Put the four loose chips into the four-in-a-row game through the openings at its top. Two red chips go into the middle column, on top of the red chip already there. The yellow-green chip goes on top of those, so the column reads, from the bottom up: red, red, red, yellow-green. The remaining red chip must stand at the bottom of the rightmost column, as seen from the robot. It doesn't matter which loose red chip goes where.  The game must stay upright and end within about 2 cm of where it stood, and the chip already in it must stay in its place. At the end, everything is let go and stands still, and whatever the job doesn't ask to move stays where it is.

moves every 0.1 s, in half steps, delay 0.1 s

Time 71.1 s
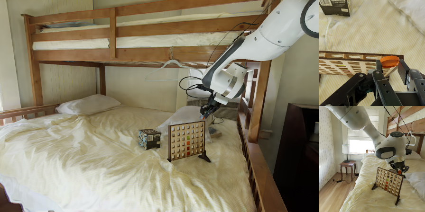C511 R563565480472584546585500553030e598464347

R503500531509508507490
R504498528507508506490
R507492523506504504490
R508488521505502502490
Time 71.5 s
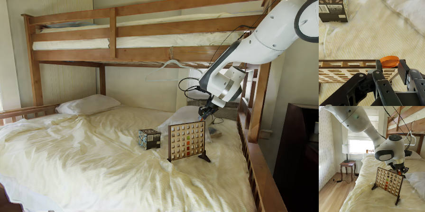C511 R562567482471582549587501549030e597466349

R508488516
R510488515
R509488514
R511488513
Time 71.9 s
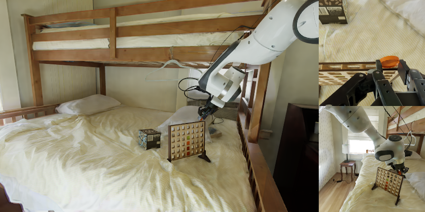C511 R561567483471582550587501549030e596466350

R509490512
R507492506
R501496504
R499498498
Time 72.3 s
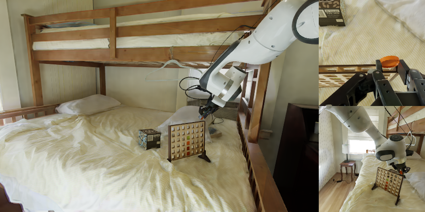C511 R563566485471581551587500549030e597466350

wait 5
R500504496500504500490
R502510493500506500490
R502512493
R502514493
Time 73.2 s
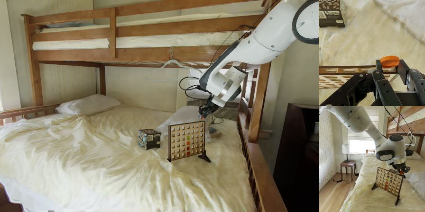C511 R563566485471581552588500548030e597466350

R504516492
R504518494
R506518493
R506518493
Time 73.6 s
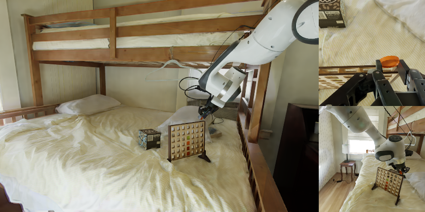C511 R562566484471580552588501547030e596466350

R507518495
R507518495
R507518497
R507516497
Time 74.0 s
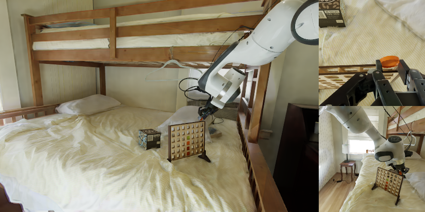C511 R562568484471581552588501547030e596467350

R507514497
R507512497
R507510497
R506508498
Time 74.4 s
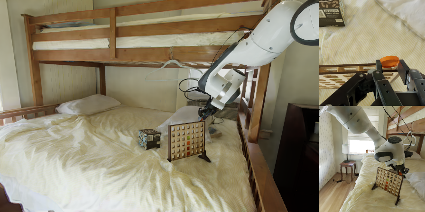C511 R562568484472581552588501547030e596467351

R504506499
R502504499
hold
hold
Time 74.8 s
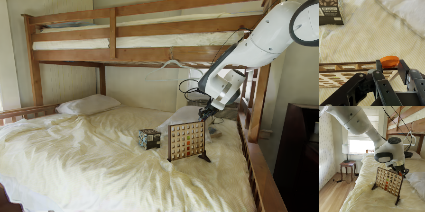C511 R563570484472581552588500547030e595467351

hold
hold
R500498500501500502518
R500498500501500502518
R500498500498500501518
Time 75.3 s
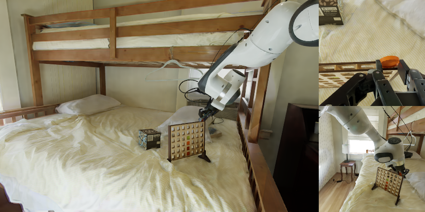C511 R563570484472581552589500546033e595467351

R500498500498500501511
R499472496
R500448496
R501424491
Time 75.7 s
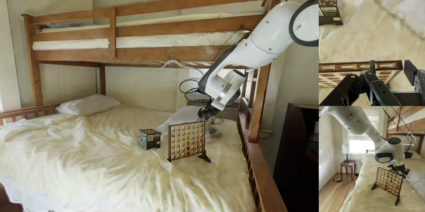C511 R564569484473581552588499547048e596467350

R498412484
R495436476496500506500
R496468474493500505500
R496494474491500504500
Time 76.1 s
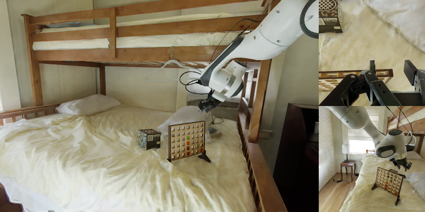C511 R564557486473579555588498547048e599464347

R498504477490500502500
R497504482493500503500
R496502484493500503500
R497500486
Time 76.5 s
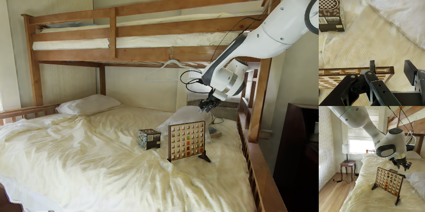C511 R564557484473580553588499547048e600463346

R498498490
R498496494
hold
hold
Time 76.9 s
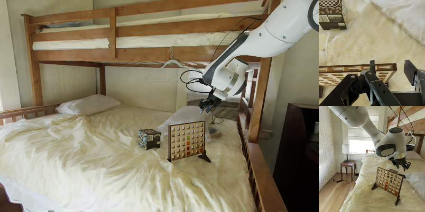C511 R564557483472581551588501547048e601462346

hold
hold
hold
hold
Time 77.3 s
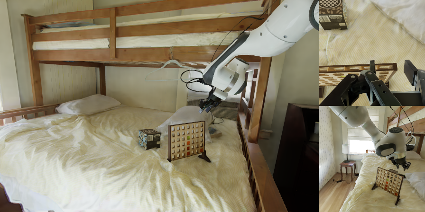C511 R563557482471581551588502547048e602462345

hold
hold
hold
hold
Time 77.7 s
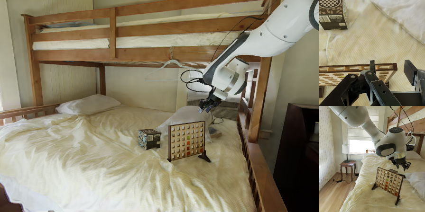C511 R563557482471581551588502547048e602462345

hold
hold
hold
hold
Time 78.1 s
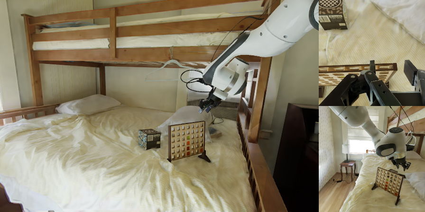C511 R563557482471581551588502547048e602462345

hold
hold
hold
hold
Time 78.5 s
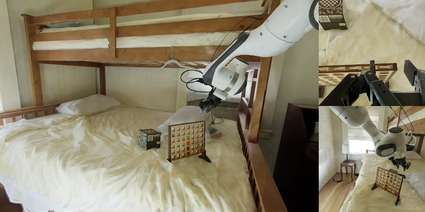C511 R563557482471581551588502547048e602462345

done
